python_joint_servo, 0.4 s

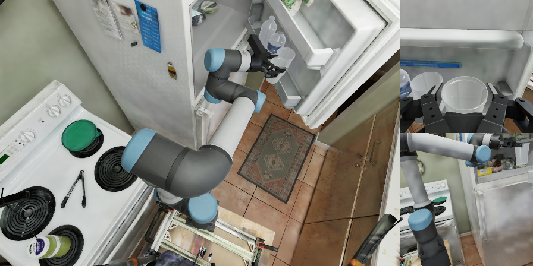R joints -194 -90 109 -174 -135 19, 546 -178 472, 45 -84 -31, -88 -47 0, 61. Camera -115 -13 1074, 44 10 -89, 22 -98 0
arm.servo_j([-3.387, -1.566, 1.903, -3.028, -2.357, 0.330])
arm.gripper.move(0.061)

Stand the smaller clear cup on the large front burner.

arm.servo_j([-3.326, -1.599, 2.016, -3.142, -2.349, 0.262])
arm.gripper.move(0.021)
